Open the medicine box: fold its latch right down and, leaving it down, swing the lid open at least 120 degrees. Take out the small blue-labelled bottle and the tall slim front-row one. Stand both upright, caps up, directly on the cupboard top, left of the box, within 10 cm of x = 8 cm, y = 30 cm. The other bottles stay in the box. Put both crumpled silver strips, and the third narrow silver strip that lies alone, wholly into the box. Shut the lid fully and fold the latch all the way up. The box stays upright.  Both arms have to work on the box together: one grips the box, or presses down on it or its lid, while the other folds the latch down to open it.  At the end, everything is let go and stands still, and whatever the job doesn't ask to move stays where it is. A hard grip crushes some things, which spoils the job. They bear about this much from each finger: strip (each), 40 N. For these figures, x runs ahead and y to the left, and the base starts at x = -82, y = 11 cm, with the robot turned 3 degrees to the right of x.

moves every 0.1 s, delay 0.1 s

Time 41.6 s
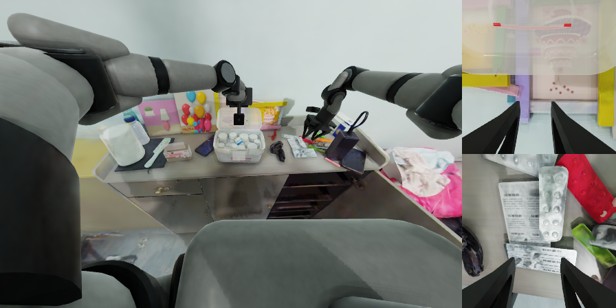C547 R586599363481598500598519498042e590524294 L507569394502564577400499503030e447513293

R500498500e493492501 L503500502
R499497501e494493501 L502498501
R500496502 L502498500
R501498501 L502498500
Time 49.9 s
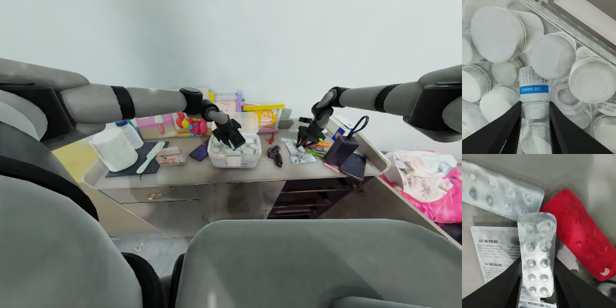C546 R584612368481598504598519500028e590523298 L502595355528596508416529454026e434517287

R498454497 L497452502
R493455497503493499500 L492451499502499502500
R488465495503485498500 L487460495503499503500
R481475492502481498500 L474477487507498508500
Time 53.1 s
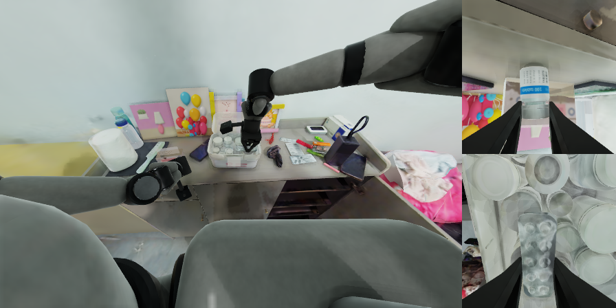C546 R517593346495600499505501600028e575505296 L442603332463568564413500451026e420510248

R501496504 L499501497
R501496503 L499501498
R501496503 L499501498
R500496503 L499501498
R500497502 L500501498
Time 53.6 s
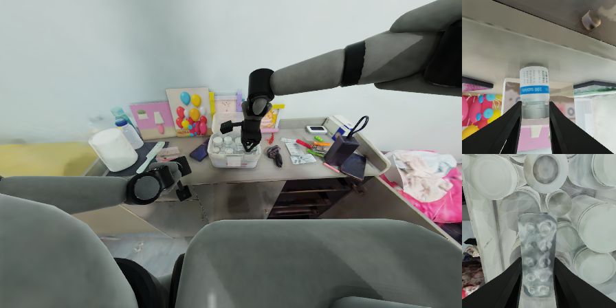C546 R517593346495600500505501600028e575505296 L442603332463568564413499451026e420510248

R500497501 L499501498
R500498500 L499501498
R500498500
R500498500
R500498500
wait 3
R500499500500500500515 L500500498500500500516
R500499500500500500515 L500500498500500500516
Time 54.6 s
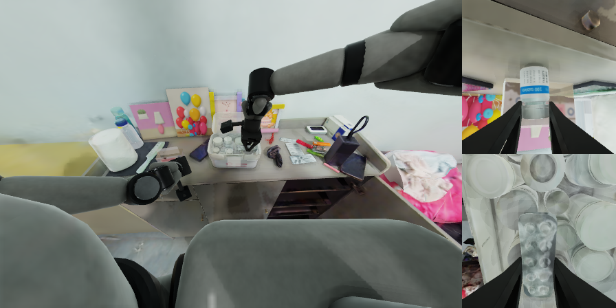C546 R518593347495600500506500600030e575505296 L442604332463568563413499450029e420510248

R500499500500500500510 L500499500500500500511
L500495504
L500495504
L500496503
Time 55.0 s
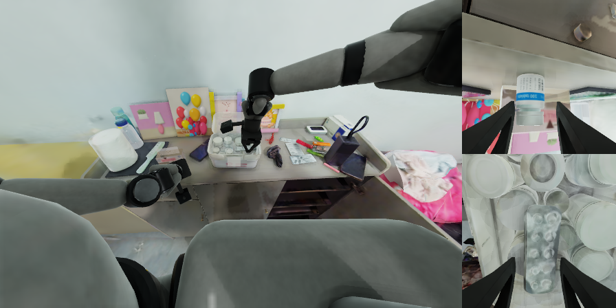C546 R518593347495600500506500600042e575505296 L442605330463569562413498450041e420510247

R500480500 L505486496
R501461501 L508476488
R510456508500501502500 L508466489497502499500
R521463514501503503500 L502464491493504499500
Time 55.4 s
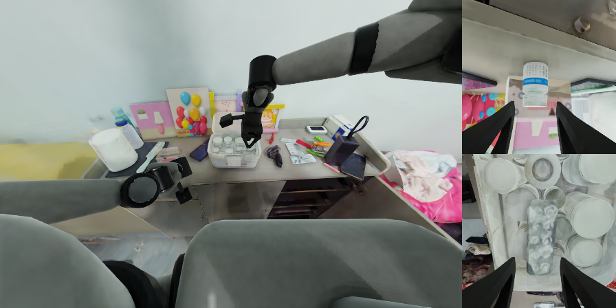C546 R518584347495600500506501600042e576501293 L445600327464570561413498451041e421508242

R537478522501505504505 L500455499490505498500
R547485529502507506505 L501452503488507498500
R551496531502507506505 L509458505487509498500
R551506529501507505500 L513466504486509498500
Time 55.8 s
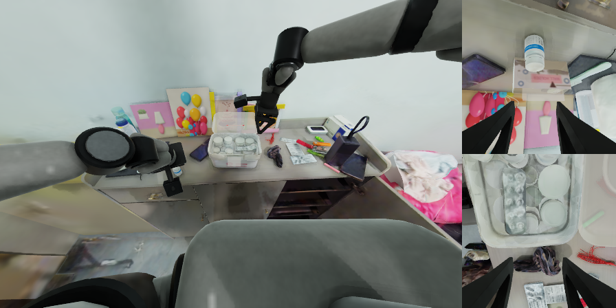C546 R530574356488599503512498599046e582498288 L447584326471581551408492461041e423504231

R548519525499506505500e524520502 L526477507486509497500
R547524524498505505500e522523504 L538485511487510496500
R546528524498506506500 L550492513487511496500
R546530524499506505500 L554496514487511496500
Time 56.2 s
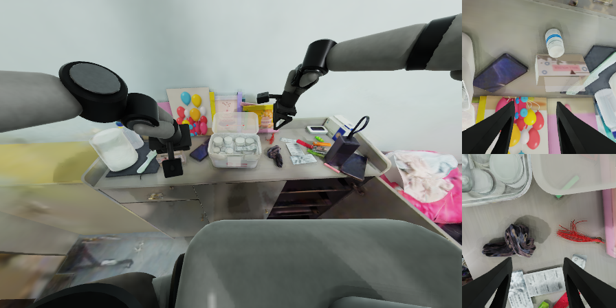C546 R549580367481598505520499598048e591504288 L457574329480590538404490474041e423501240

R545531524500505505500 L557499513486512495500
R544531523500505505500 L556499513486511495500
R541529520499505505500 L556500513486511496500
R536526517498504504500 L556502511486512496500
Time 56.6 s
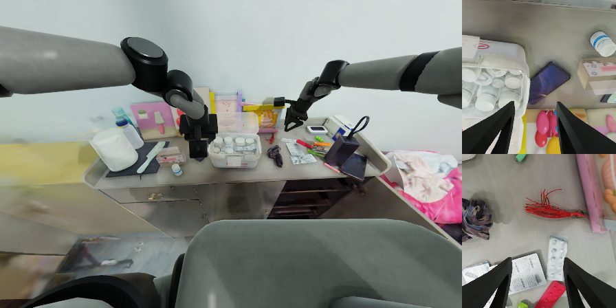C546 R566591378474596509528499596048e595513291 L478573335491597522401493490041e427501262

R525521512499502503500 L547508508489510496500
R515516508499501502500 L538515505492507496500
R505509503 L525515502494505497500
R501504500 L518511502496504498500
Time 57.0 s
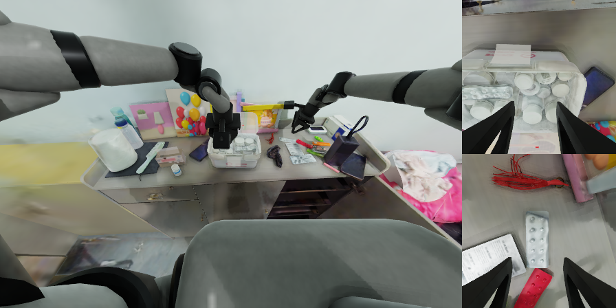C546 R576597383471595510532500595048e595519293 L495577339498600510400498502041e434504278

R498502499 L510505501498502499500
R499502499 L504501501
R499502499
R500502499 L501498501
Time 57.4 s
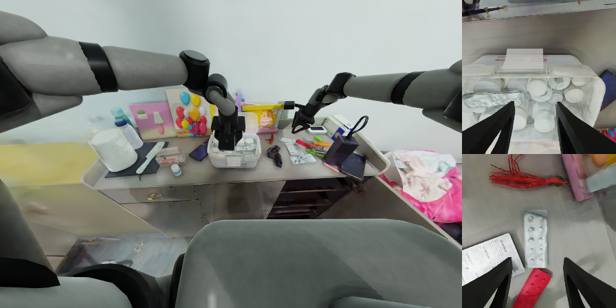C546 R576597383471595510532500595048e595519294 L498580339499600507400499505041e435507282

L501498501
L501498500
hold
hold
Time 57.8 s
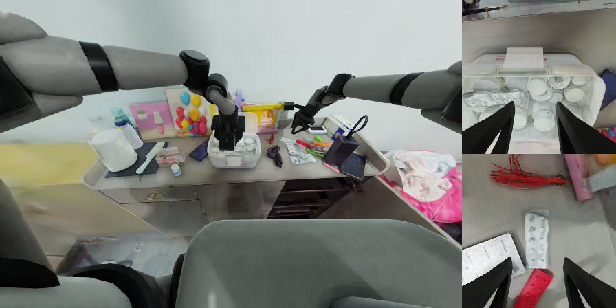C546 R576598383471595509531501595048e595520294 L498580339499600507400499505041e435507283

hold
R495512501 L500509500
R489525503 L499520501
R486533502 L500525501
R486531502500499501500 L500526499
R493519503 L501518499
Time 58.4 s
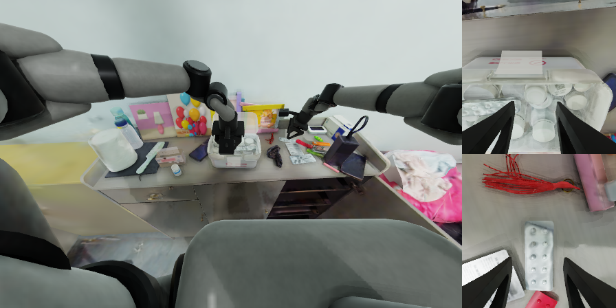C546 R572608384471595508531502595048e593524296 L498586340499600507400498504041e435509284

R497510503 L501512499
R498506503 L502508500
R498505503 L501509500
R498504501 L501507499
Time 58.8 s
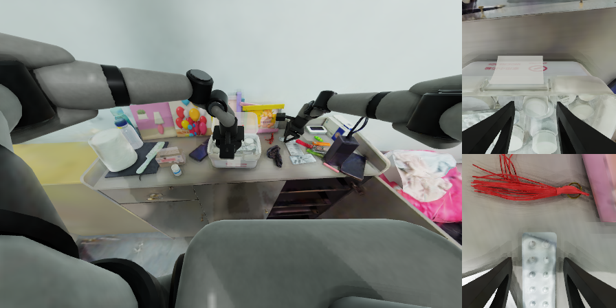C546 R571612384470595508531502595048e592528298 L498590340499600507400499505041e435512285

L500504498
hold
hold
hold
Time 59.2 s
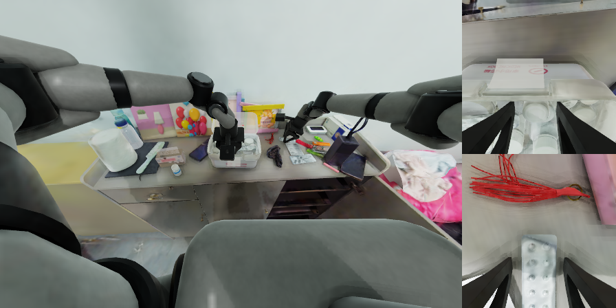C546 R571613384470595508531501595048e592528298 L498591340499600507400499505041e435512286

hold
hold
hold
hold
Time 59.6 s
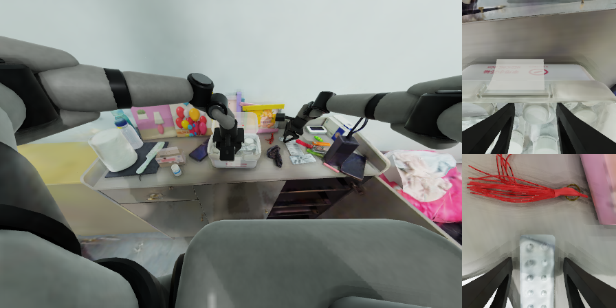C546 R571613385470595509531501595048e592528298 L498592340499600507400499505041e435512285

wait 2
R500500500500500500495 L500499500500499499495
R500500500500500500495 L501499500500499499495
R499500499499500500492 L500499501500500500492
R500500499499499500492 L499499500500500500492
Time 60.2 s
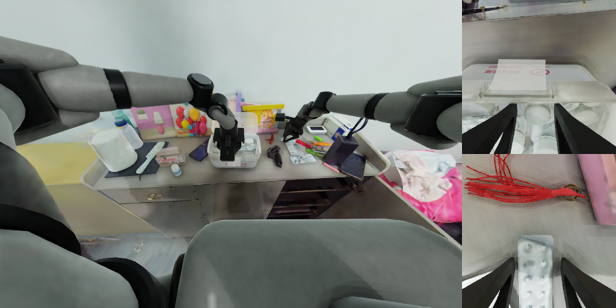C546 R571613385470595510531500595042e592528298 L499592340500600507400500504035e435512285

R500499499499499500492 L499499500500500500492
R500500499499500500492 L500499500500500500492
R500500499499500500492 L500499500500500500492
R500499499499500500492 L500499501500500500492
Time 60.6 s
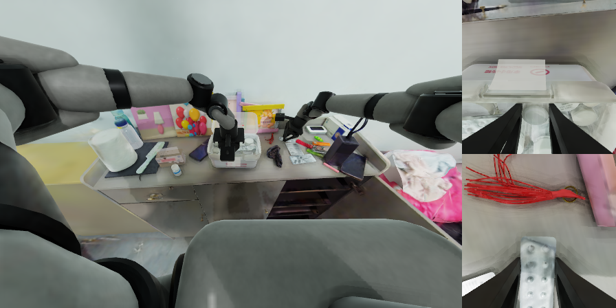C546 R570613385470595510531500595031e592528299 L498592340500600507400500504026e435512285

R500500498499500500495 L500499501500500500495
R500499498500500500495 L500499500500500500495
R500499498500500500506 L500499500500500500506
hold
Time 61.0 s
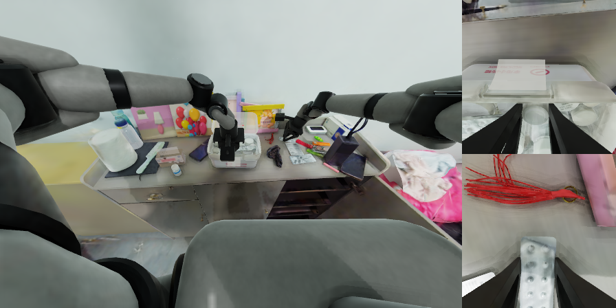C546 R570613385470595509531500595031e591528299 L498592340500600507400500504025e435512285

hold
hold
R501492499 L500491500
R502484499 L500482500
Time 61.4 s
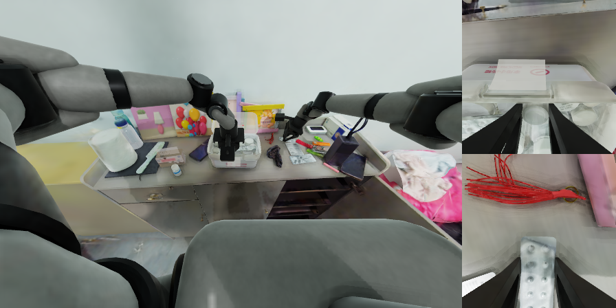C546 R570613385471595509530500595031e592528298 L498592340500600507400500504025e435512285

R506468498 L500466500
R512454497 L500451501
R501450492502499500500 L499446503
R486456484502497500500 L498447503
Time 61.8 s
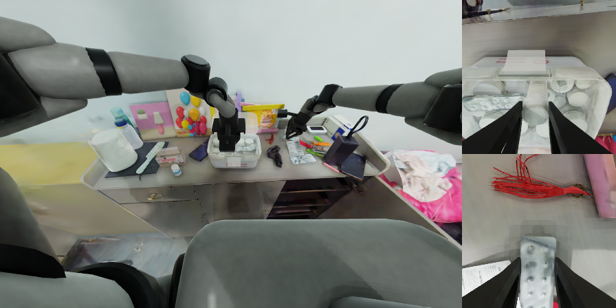C546 R572604381471595507529502596031e594522295 L499579339501600506400500505025e435507283

R470465475502496500500 L489456501501496501500
R462468473502495501500 L480464499501493501500
R462467473503495501500 L461479497500487501500
R465466474503496500500 L448491495500483500500
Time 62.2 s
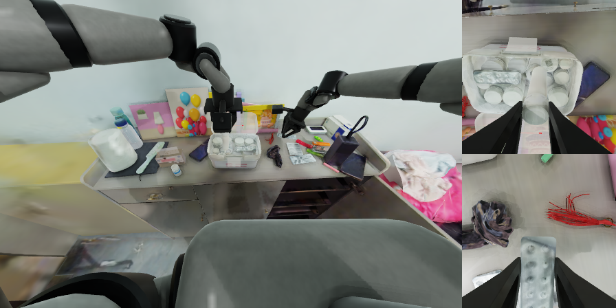C546 R558594369470595503522503598031e597513288 L494564339500600506400500498025e435501276

R464468474503496500500 L440498493500480501500
R461468474503496500500e502484488 L442498492500480500500
R459472477503496500500e499489494 L446498493500480499500
R457475481503495501500 L450500494500480499500
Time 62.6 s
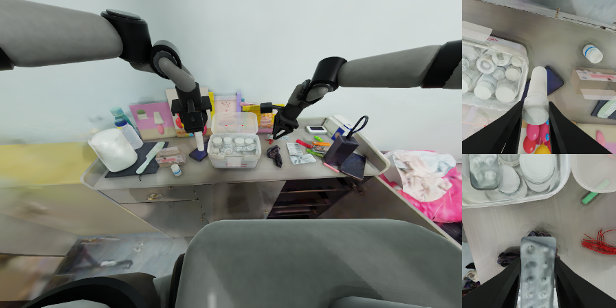C546 R543585356470595502515503599031e597506284 L471564337497600506404498472025e428499262

R453481486502496500500 L461512494500484499500
R446483489503497500500 L470521495500489499500
R440488493503496501500 L483535498500495500500
R439492496502496501500 L493546498
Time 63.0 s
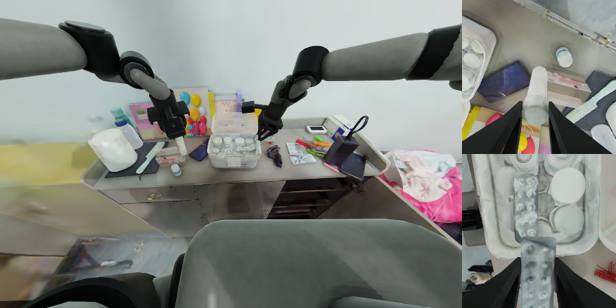C546 R525581349470595501511502599031e592505287 L456569335496600506411499454025e425500255

R439495498502497501500 L500548497
R440497499501497501500e467515529 L503543498
R446501498e469518526 L503531499
R450503498501498501500 L503522499
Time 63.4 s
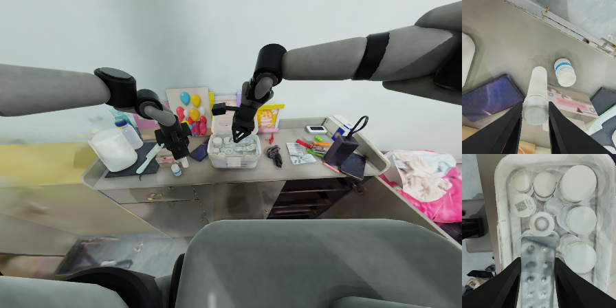C546 R502580346470595500506502600031e581509297 L454587334496600506412499453025e424504258

R469511500 L502514500
R481516502 L502510500
R493518505 L502505500
R499518505 L502502500e497504501
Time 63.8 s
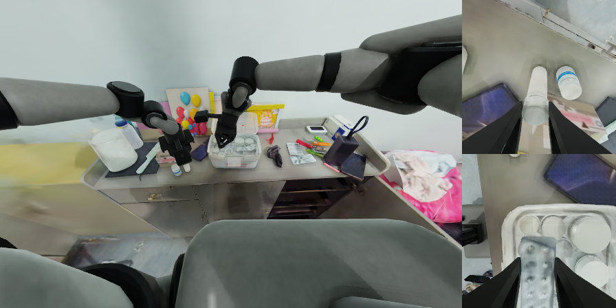C546 R490587345470595499504502600031e572515303 L454592334496600506411499453025e423506259

R500513505 L502501500e497503500
R498507505 L501502498
R498500506 L498501498
R499497507 L498501498
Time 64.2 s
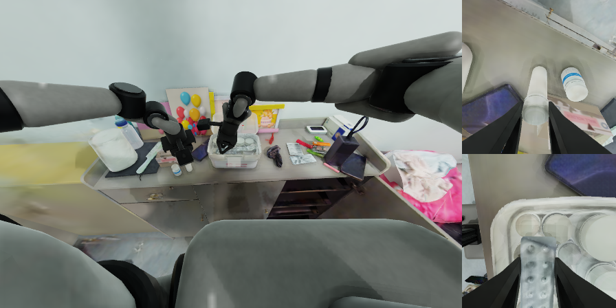C546 R491593344470595499505503600031e572519304 L456593335497600506411500454025e423506260

R499495508 L498501498
R499495507 L498501498
R499495506 L499501498
R499495506 L499501498
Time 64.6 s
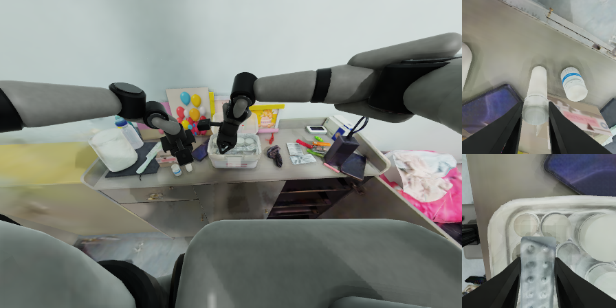C546 R491593345470595499505503600031e572519304 L456593335497600506411500454025e423506260

R499495505 L499501498
R499497503
R499497502
R499497501
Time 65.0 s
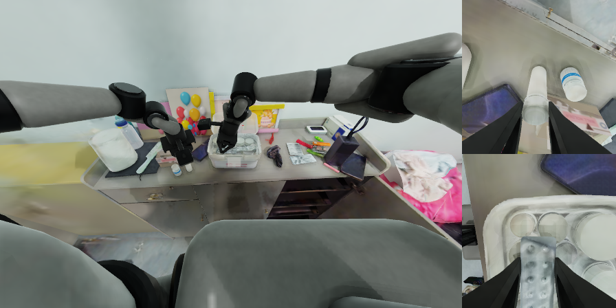C546 R491593346470595500505502600031e572519304 L455593335497600506411500454025e423506260

R499497501
hold
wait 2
R500499500500500500514 L499500499500500500517
R500499500500500500512 L499500499500500500517
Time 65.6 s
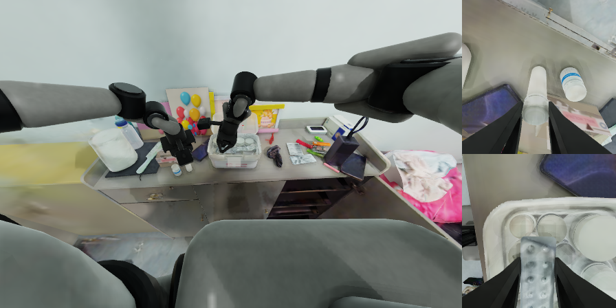C546 R491593346470595500505502600033e572519304 L455593334496600506411500454028e423506260

R500499500500499500507 L501498501500500499511
L503494505
L503495504
L502495503
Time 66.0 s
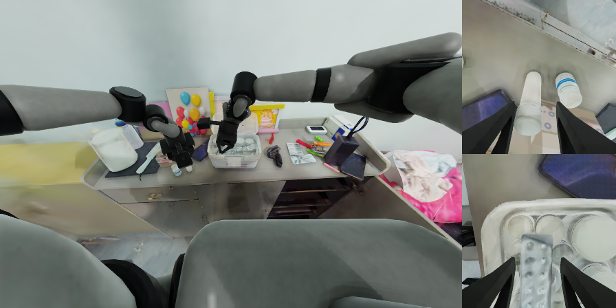C546 R490593346469595501505501600042e572518304 L454594333496600504412499453040e422507260

R502480499 L502481503
R502460500 L501468502
R513453503502503504493 L501454504
R526460502503505508493 L500449504
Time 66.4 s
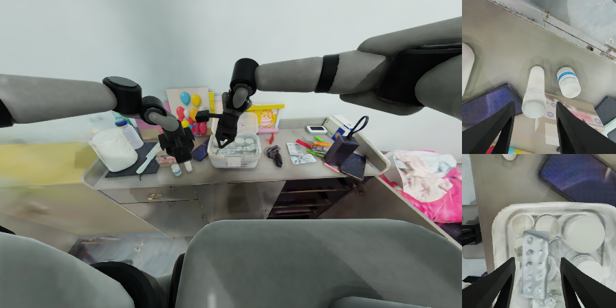C546 R490583347468595501504500600041e574514302 L456587334497600504411499454041e423505258

R546473504503509511486 L505461512503505499500
R557478507503511514490 L509476520505511498500
R560478507504511516483e564504459 L515491526505516498500
R561481506503511515489e557505454 L520499529505518497500
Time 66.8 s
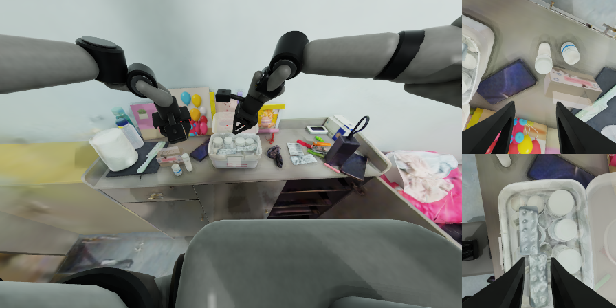C546 R507570348453588510515497599021e592510291 L457572340498599510407502463041e424503259

R554485504502510513490 L522502530505518496500
R548487502501509512500 L521503530505518496500
R534489500501506510492 L521504530505518496500
R524492499501505507500 L521504530505518496500
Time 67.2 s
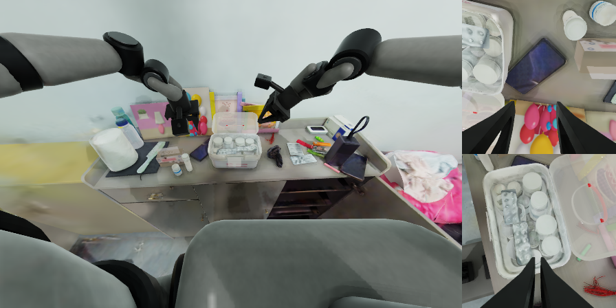C546 R527563351440577521528496596003e609510275 L464572352505598518401507488041e426507271

R511497497500502503500 L522504529504519496496
R502499496 L523504529504519496500
R498500497 L522505526504516497500e509528531
R497500497 L520505521503514497500
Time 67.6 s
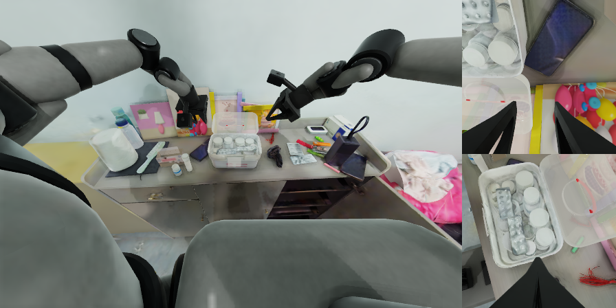C546 R532562352438575524532496595000e612510270 L471572365513596524402510514037e430514284

R497500497 L514506514501511497500
R498500497 L510505511500508497500
R498500498 L507503505500504498500
L505502501
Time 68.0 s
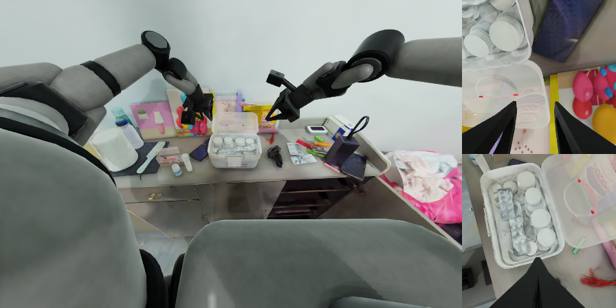C546 R531562351438575524531496595000e612510270 L476573372519595525405512528037e433523291

L502501499
L502500498
L502500499
L502500499
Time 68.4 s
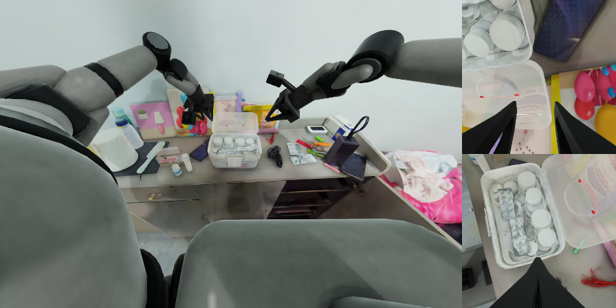C546 R531562351438575523531496595000e612510270 L476573372519595524405512528037e433523292

hold
hold
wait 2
R500499500500500500506 L500502515501499499500
L501505529503499498500
